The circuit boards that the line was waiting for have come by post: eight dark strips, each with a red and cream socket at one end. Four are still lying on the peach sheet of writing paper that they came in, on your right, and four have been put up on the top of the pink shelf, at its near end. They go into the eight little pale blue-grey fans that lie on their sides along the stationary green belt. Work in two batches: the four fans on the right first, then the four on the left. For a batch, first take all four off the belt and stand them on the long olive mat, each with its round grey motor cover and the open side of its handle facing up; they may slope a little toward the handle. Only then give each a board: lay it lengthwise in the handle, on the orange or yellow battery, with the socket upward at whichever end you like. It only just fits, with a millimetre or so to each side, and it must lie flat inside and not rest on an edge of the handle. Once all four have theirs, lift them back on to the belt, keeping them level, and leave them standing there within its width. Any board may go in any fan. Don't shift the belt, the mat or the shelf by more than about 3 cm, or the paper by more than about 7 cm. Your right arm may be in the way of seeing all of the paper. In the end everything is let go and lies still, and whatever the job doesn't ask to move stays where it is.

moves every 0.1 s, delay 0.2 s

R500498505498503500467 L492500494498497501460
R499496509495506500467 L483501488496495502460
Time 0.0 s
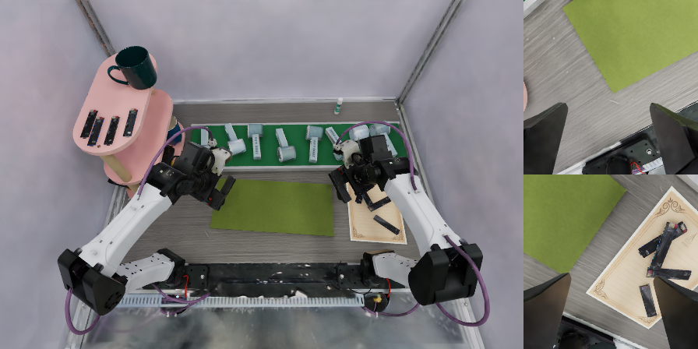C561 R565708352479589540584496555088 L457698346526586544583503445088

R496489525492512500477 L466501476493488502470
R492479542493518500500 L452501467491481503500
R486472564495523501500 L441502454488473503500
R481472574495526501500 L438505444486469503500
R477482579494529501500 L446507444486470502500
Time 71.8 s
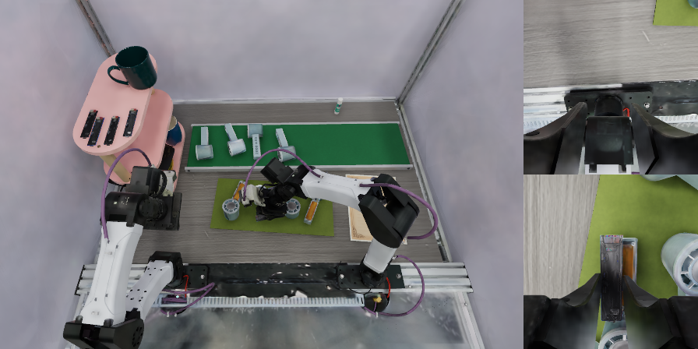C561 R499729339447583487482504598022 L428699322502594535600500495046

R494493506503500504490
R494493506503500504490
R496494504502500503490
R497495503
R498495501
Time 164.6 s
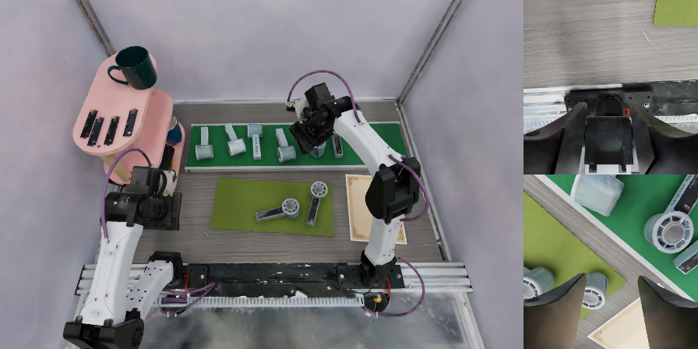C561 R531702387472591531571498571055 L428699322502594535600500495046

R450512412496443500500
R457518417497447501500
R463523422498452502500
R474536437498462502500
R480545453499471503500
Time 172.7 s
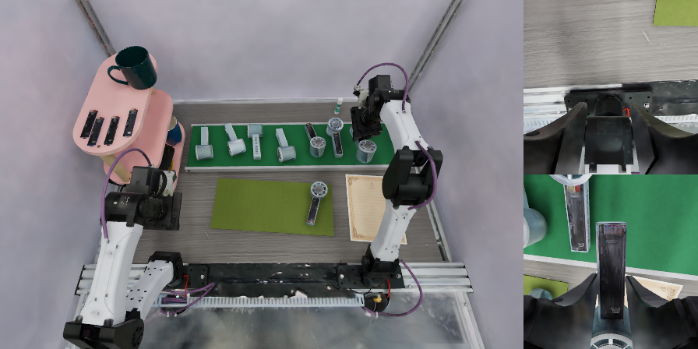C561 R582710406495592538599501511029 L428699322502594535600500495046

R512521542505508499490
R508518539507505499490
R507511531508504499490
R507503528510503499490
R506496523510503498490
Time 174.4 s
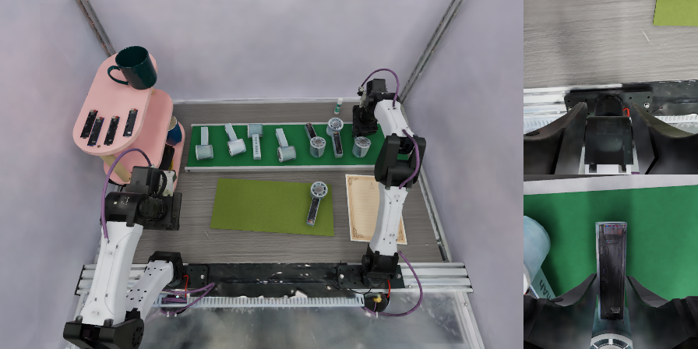C561 R588729423500592539600501496029 L428699322502594535600500495046

R502494502
R501494502
R500495501
R500495499
R500496499
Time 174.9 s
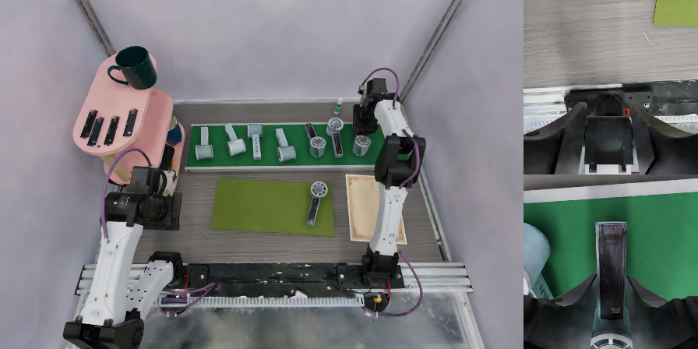C561 R589729424501591541600501496029 L428699322502594535600500495046

R500496499
R500496499
R500495500
R500494500
R500494501
R500494501
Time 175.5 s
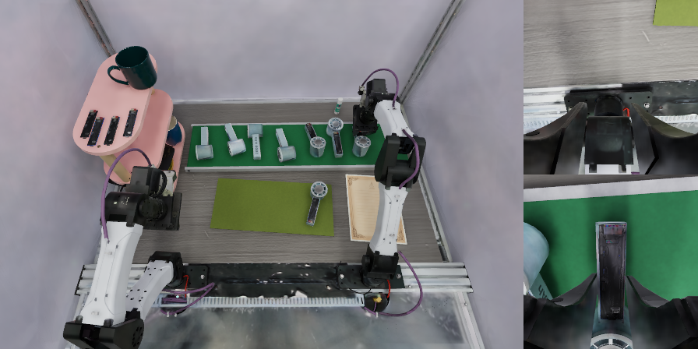C561 R589729424501592540600501496029 L428699322502594535600500495046

R500496500
R500498500
hold
hold
hold
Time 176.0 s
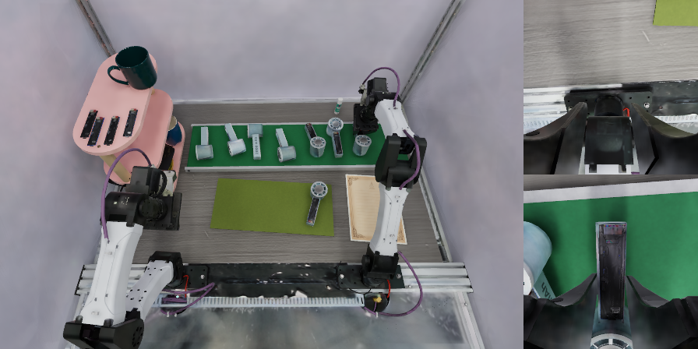C561 R589728424501591542600501496029 L428699322502594535600500495046

hold
R500502501
R500503502
R500506502
R500508502501500500490
R500510501
R500512500
R499507500500500500516
R500501503501500500516
R500499501500500500514
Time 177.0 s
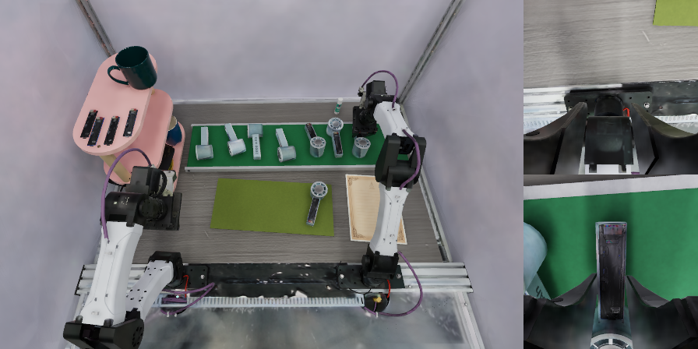C561 R589731423501591541600501496029 L428699322502594535600500495046

R500497499
R499490495498500500500
R499484492
R498471488
R498460488498501500500
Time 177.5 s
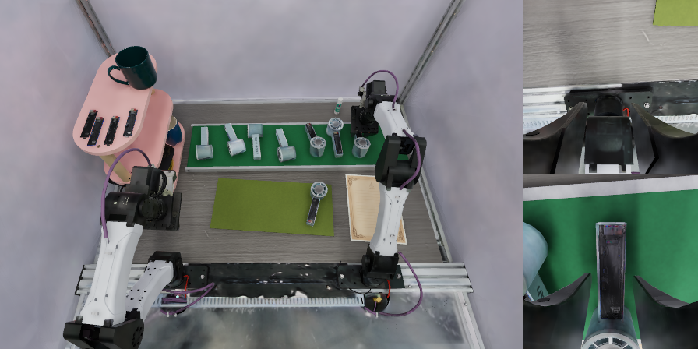C561 R589730423501591541600501496044 L428699322502594535600500495046

R488453484499503501512
R479453480499505501512
R461464467496507502509
R444475461495508503500
R432491448492508504500
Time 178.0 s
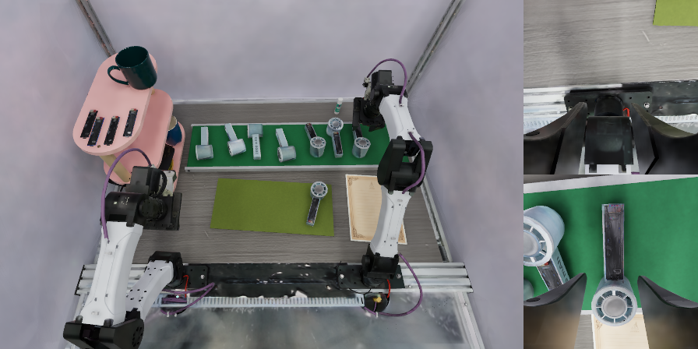C561 R588716420502590543600501493055 L428699322502594535600500495046

R430504438489509504500
R436511431488511503500
R443511430489512502500
R451513426490513501500
R456513423491513500500
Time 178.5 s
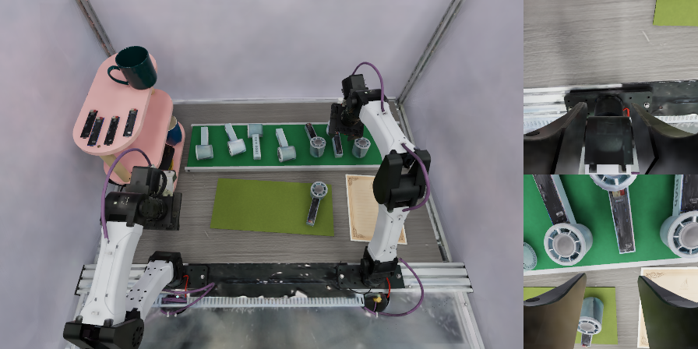C561 R563706403500592540599505489055 L428699322502594535600500495046

R464517419492513499500
R469519419493513498500
R478528425494512497500
R484534433495511496500
R493539449495509496500
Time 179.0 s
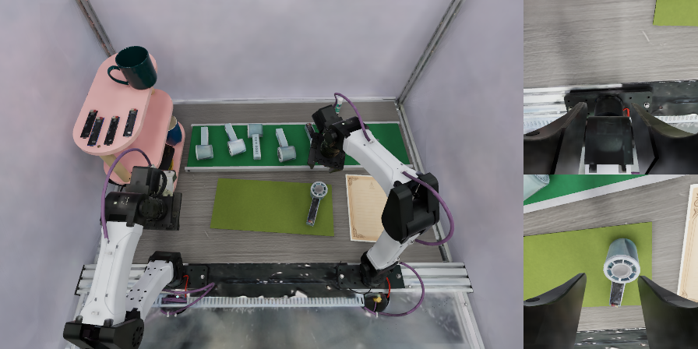C561 R542708369501594533598506480055 L428699322502594535600500495046

R497541462496507495500
R501534479497505495500
R503529488497504495500
R503519496498503496500
R503514498499502496500
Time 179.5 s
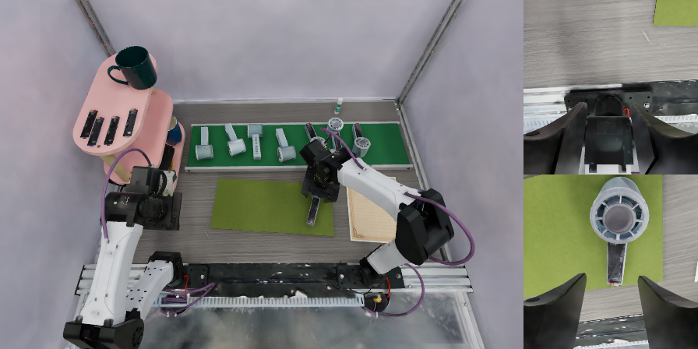C561 R539719350505596528597503474055 L428699322502594535600500495046

R503511498498501496500
R504511497498501495500
R505510496497501495500
R505510495497501495500
R504510495497501495500
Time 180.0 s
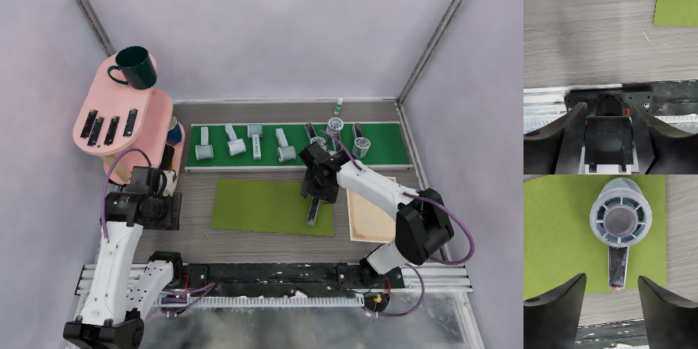C561 R539721351504596529596504473055 L428699322502594535600500495046

R504510495497500496500
R503508496497500497500
R503506497497500498500
R502502499
hold
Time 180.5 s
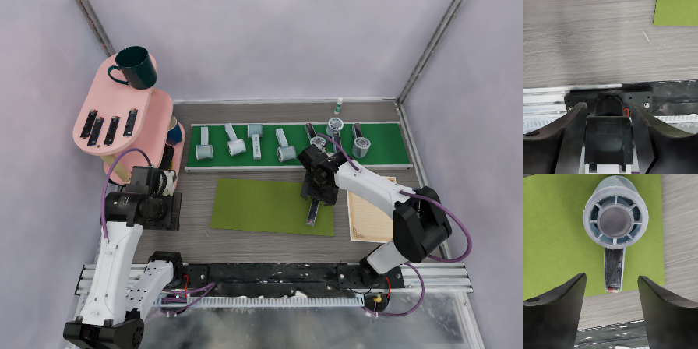C561 R539723350508596528596500472055 L428699322502594535600500495046

hold
hold
hold
R500500504504501499500
R499501508508503499500
R497509508511503499500
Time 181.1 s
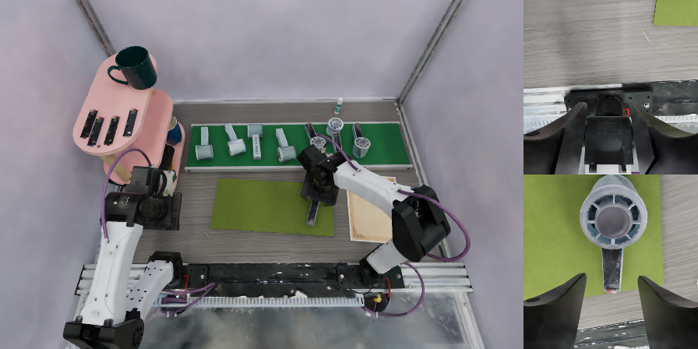C561 R540723349509596527596499472055 L428699322502594535600500495046

R493517507512502500500
R493524507510500501500
R494526510509500502500
R496521512507501502500
R497517510505501502500
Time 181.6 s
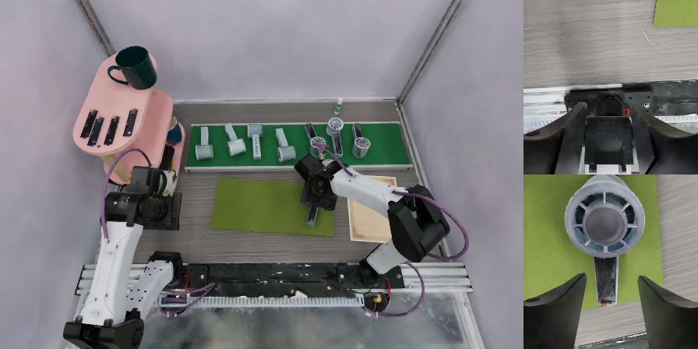C561 R541730348513594531596496471055 L428699322502594535600500495046

R496509509504501502500
R496503509504501502500
R496501508504500502500
R497501507503500501500
R498500506503500501500
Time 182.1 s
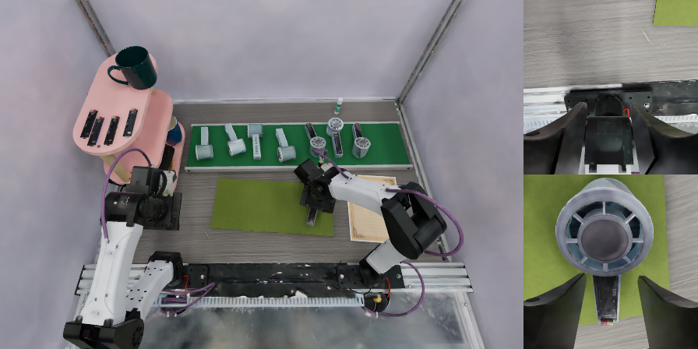C561 R541735349513594533596497471055 L428699322502594535600500495046

R498501505
R499500505
R499500503
hold
hold
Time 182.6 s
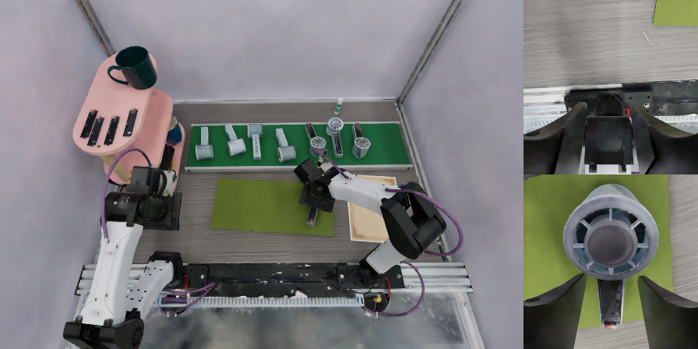C561 R540735350512593535596499471055 L428699322502594535600500495046

hold
hold
R500500499500500500460
R500500499500500500460
R501500500500500500471
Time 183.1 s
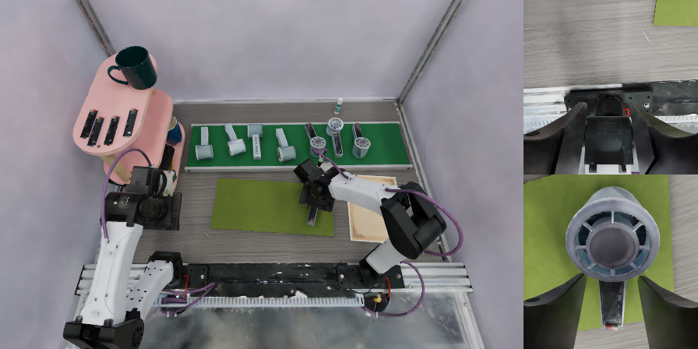C561 R540735351512593536596499471050 L428699322502594535600500495046

R500500500500500500487
R500500500500500500487
R500500499500500500487
R502495497498500500490
R504490495497500499490
R508478496497498499490
R511466498496496499490
R520453510497494500490
R524443524500492504490
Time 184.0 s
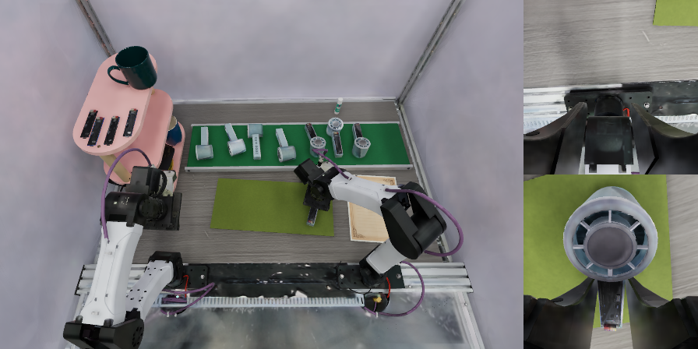C561 R542735350514593534596496471029 L428699322502594535600500495046

R537443534501490505490
R549448536500489504490
R557453536499488503490
R559455537498487503490
R559457538498486503490
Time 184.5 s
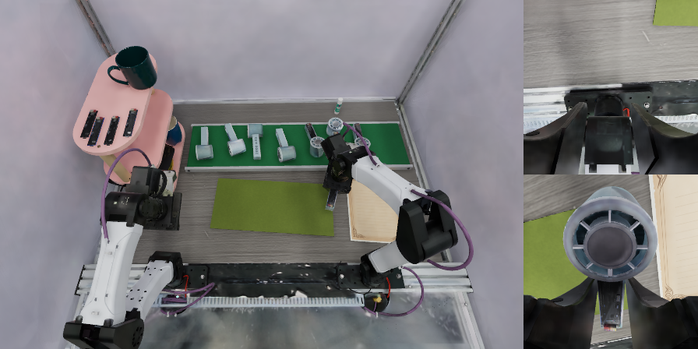C561 R558720361513594533596497471029 L428699322502594535600500495046

R558460539498485503490
R558463538497485504490
R558462537498486505490
R557462541500487504490
R555465543503489503490
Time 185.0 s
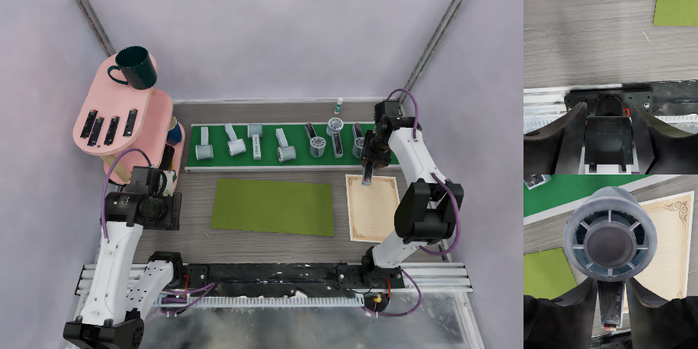C561 R587707377511595531597497474029 L428699322502594535600500495046

R544477545505490502490
R534489546506492502490
R518509546505493502490
R506522549505494503490
R497532550505495503490
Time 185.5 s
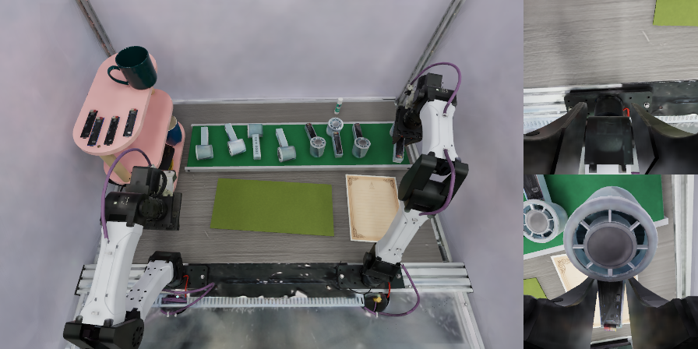C561 R610700392511594533597497477029 L428699322502594535600500495046

R494534556507495502490
R492527556510495501490
R491520554511496501490
R492510544512497501490
R493504537512497501490
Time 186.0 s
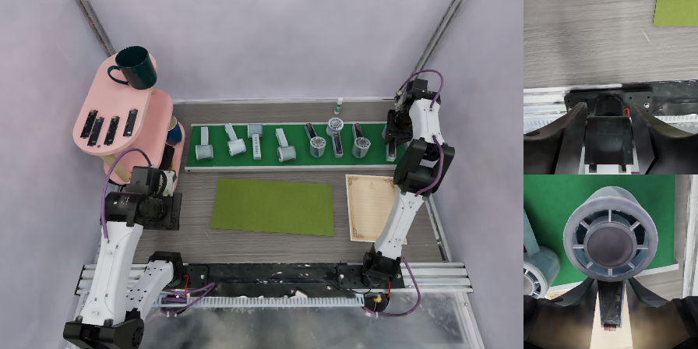C561 R613719405508596527598497480029 L428699322502594535600500495046

R493500527511498502490
R493500521510498502490
R491501515507498503490
R490502511505498503490
R490495512506498503490
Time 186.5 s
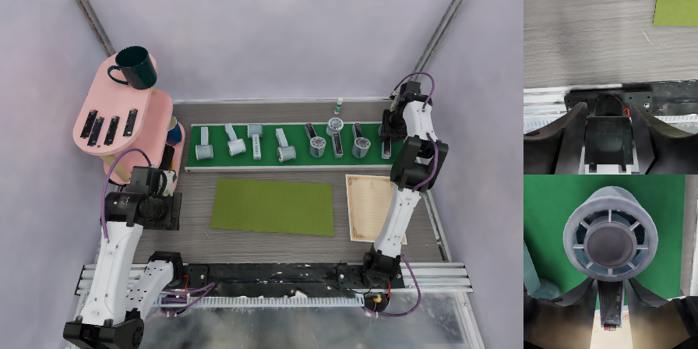C561 R613728413509594532598497482029 L428699322502594535600500495046

R490494513506498503490
R490493512506498503490
R490491512506498503490
R490492512506498503490
R490491512506498503490
